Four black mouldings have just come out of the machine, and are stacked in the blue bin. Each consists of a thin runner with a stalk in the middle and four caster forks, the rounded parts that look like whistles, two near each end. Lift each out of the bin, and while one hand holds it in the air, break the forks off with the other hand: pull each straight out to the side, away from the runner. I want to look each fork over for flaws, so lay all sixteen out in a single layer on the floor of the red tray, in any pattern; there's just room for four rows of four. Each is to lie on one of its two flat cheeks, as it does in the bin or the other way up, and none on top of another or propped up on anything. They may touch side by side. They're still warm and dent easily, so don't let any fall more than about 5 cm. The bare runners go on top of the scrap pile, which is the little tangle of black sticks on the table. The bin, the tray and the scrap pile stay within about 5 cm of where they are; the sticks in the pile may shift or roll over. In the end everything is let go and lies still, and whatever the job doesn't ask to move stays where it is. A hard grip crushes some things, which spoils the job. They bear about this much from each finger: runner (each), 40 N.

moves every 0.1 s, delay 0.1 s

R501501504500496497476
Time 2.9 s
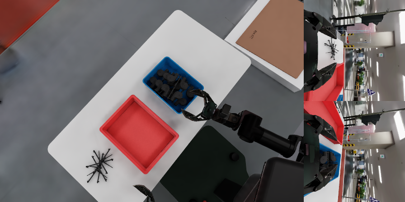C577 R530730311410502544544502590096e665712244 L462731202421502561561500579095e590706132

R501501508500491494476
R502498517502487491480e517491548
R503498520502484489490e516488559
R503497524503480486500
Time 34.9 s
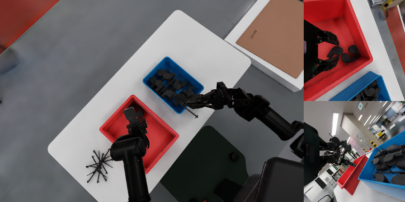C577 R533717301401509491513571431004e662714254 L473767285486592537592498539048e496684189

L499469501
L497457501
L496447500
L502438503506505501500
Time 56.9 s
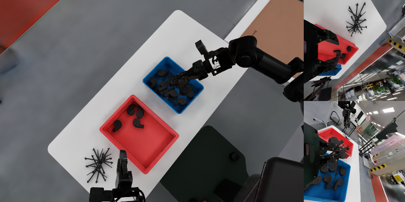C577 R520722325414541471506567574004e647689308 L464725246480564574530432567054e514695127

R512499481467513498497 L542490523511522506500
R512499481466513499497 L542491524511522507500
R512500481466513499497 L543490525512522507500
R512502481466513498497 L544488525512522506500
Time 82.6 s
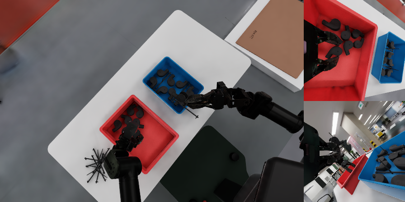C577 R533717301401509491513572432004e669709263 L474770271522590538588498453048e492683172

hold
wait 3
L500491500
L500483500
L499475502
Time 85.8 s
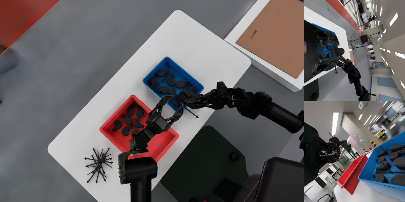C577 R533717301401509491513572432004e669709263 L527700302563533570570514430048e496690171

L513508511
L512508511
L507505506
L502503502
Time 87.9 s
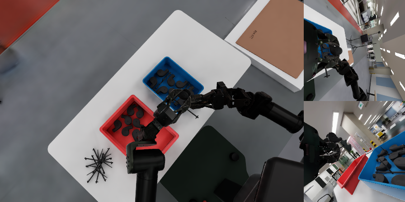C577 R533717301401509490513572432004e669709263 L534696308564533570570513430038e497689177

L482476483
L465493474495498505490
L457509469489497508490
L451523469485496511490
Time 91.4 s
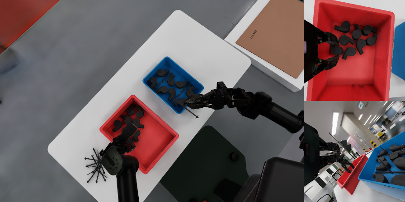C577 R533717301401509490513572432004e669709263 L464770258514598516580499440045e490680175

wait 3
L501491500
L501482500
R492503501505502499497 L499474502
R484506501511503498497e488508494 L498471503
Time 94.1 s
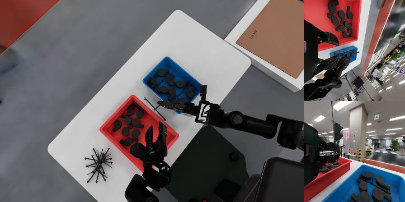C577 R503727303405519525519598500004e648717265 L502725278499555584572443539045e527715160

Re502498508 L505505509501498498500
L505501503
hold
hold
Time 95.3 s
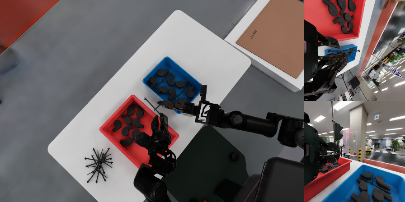C577 R503727303405519525519598500004e649717266 L505731291498554584572442539023e528716164

L501501503e496498497
Le496498496
hold
hold
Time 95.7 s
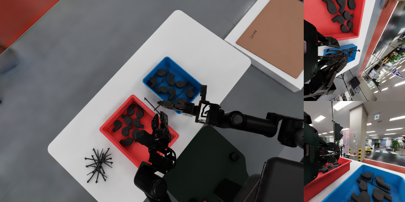C577 R503727303405519525519598500004e649717266 L505731292499554584572442539023e527715165

hold
L500500500500500500477
L500500500500500500477
L500500500500500500486
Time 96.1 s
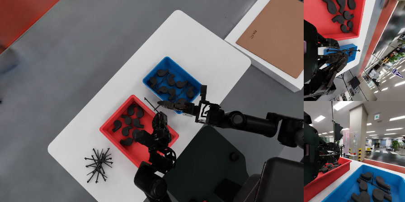C577 R503727303405519525519598500004e649717266 L505731292499554584572442539005e527715165

hold
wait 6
R500500500500500500540
R500500500500500500540
R500500500500500500540
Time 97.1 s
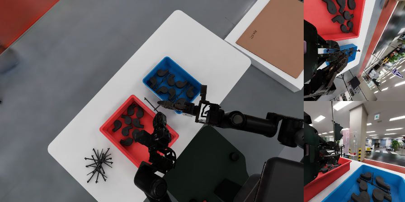C577 R503727303405519525519598500029e649717266 L505731292499554584572442539005e527715165

R500500500500500500528
R500500500500500500515
R500500500500500500507
hold
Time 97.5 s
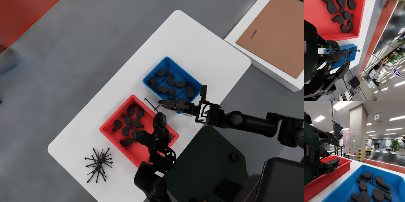C577 R503727303405519525519598500055e649716266 L505731292499554584572442539005e527715165

hold
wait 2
R512498497
R524495495500499500500
R524500506509494496500 L491501492
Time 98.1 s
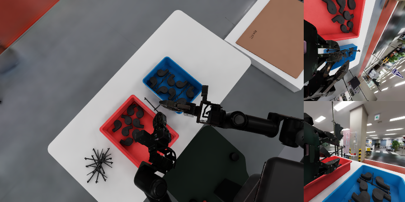C577 R507725302405518525519598500055e652714269 L505731292499554584572442539005e526715163

R518504518519489493500 L482503484
R512504529523487492500 L467505472499497500496e486492475
R508504531524487492500 L460505466498496498496e485490472
R506503532524487493500 L451503460496493497496
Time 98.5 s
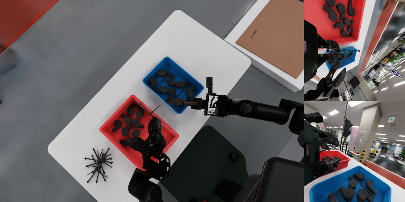C577 R512727309403522512525591533055e659706283 L495732282498555584570441540005e522712157

R506504531523487492500 L447502457495491495496
R506504532524487492500 L444502455495490495496
R505503530524486492500 L444502455494490495496
R505504530523486492500 L445501455494490495496
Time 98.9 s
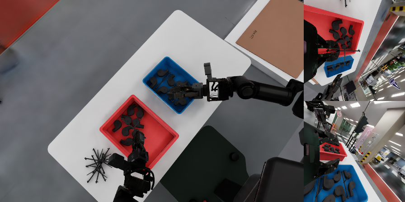C577 R514729319405531501523571566055e658696298 L474733265493561579559439553005e515707148

R505502531523487493500 L444500456495490495496
R505502531523487493500 L444500456495490495496
R505503530523487492500 L445500455494490495496
R505502531523487492500 L445500455495490495496
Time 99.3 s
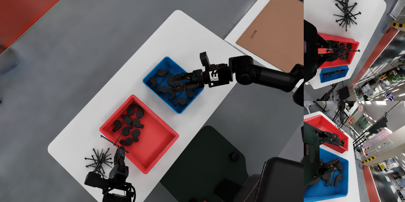C577 R517731331409542493513543590055e654687307 L453733247488568573547439564005e508699143

R505501529523487493500 L446500456495491495496
R504503529523487493500 L453517461496493496496
R504505528522487493500 L460533467497494497496
R501520522516490495500 L478545477497497497496e494491497
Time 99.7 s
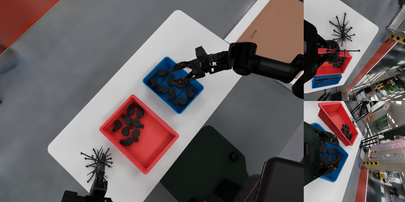C577 R519733341416554491496510599055e649682312 L433740230484572567536441572005e502691141

R497534516511494496500 L487545486e497495498
R496538504504497497500 L495541491
R495528499 L499533495
R497515500 L500525499
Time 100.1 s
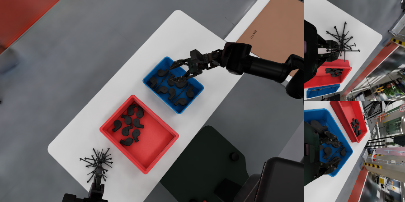C577 R518745346418557492490500600055e644683313 L429755226484573567535441573005e501690141

R499506499 L501523500
L501513500
L501505500
hold
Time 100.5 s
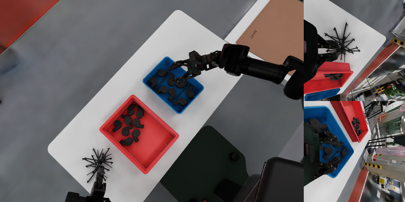C577 R517747346418557492490500600055e643685312 L429760226485573566535441573005e501691142

hold
R495509499501500501469 L500501500500500500516
R491517498501500501469 L500501500500500500516
R489524496501500501476 L500501500500500500513
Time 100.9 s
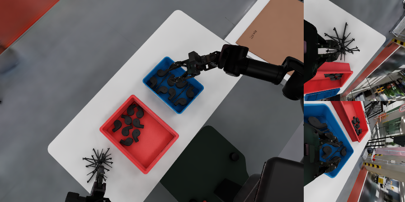C577 R516750345418556492490499599033e641687311 L429760226485573566535441573015e501691142

R486525497501500501491 L501501500500500500505
R485523498 L502490495
R484518498 L503480490
R484512499 L501469488
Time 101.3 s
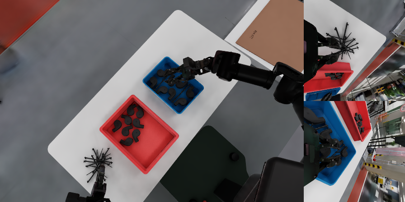C577 R510759345417556493490498599025e634691309 L430757225485573566535441573019e501690140

R486511499 L503464491
R492506499 L504459494
R497501500 L504457495
L503465497
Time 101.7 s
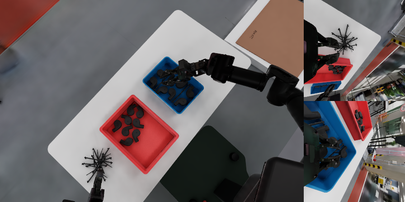C577 R507762344417556493490498599025e630693308 L432741222485573566535441573019e501688136

L502474498
L502488498
L500496498e499495494
Le500496495
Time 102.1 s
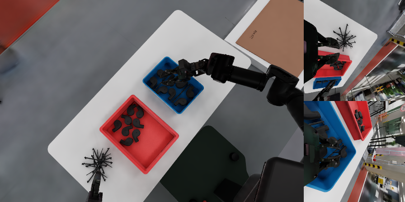C577 R507761344417556493490498599025e629693308 L433734222485573567535441573019e501686134

hold
hold
hold
hold
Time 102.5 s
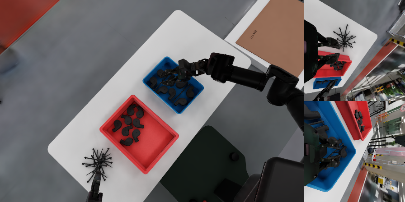C577 R506761344417556493490498599025e629693308 L433735221485573566535441573019e501685133

R500500500500500500476 L500500500500500500535
R500500500500500500476 L500500500500500500535
R500500500500500500484 L500500500500500500526
L500500500500500500510
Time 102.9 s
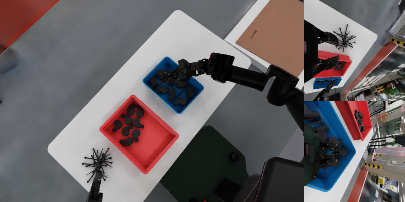C577 R506761344417556493490498599004e629693308 L433735221485573566535441573051e501685133

hold
hold
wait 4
R500490500
R500479500
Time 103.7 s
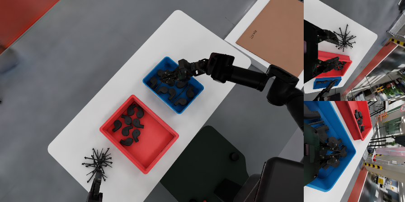C577 R507761343418556492490499599004e630692309 L433735221485573566535441573054e501685133

R499462502
R499451503
R499440503
R499435504 Le499494495
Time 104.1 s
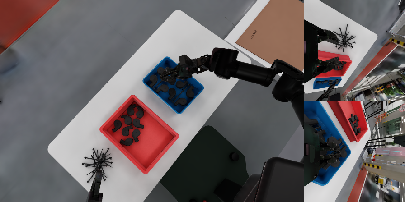C577 R507745343418557492490500600004e635687312 L433735221485573566535441573054e501685133

R503440497491503502497 L510497507503503501500e504498490
R507449489480507502497 L520497512505506503500
R512471484473511501497e510504496 L533494521509509505500
R514486480468512501497e510514491 L541491527512511505500
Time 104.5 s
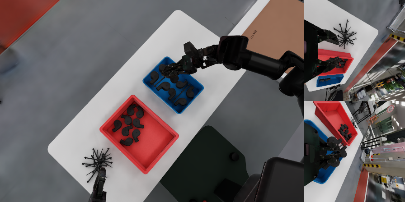C577 R509725339416552486499525597004e639683314 L440733227487567573543437565054e504687130

R516496476465512501497 L548490531513513506500
R516497479466513501497 L550489532513514507500
R517497480466513500497 L553488533514515507500
R517499478465513500497 L553488534514515506500
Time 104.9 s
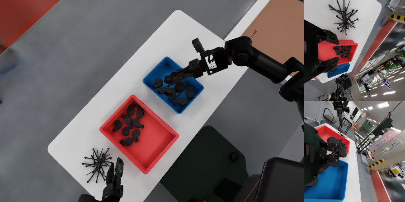C577 R515722328412542476514570570004e644689309 L460728240498551586561432542054e512694127

R517499479465513501497 L553488534514515506500
R518500477465512501497 L554488534514515506500
R518501478465512500497 L556489534514515506500
R517500476465512500497 L556489534514515506500
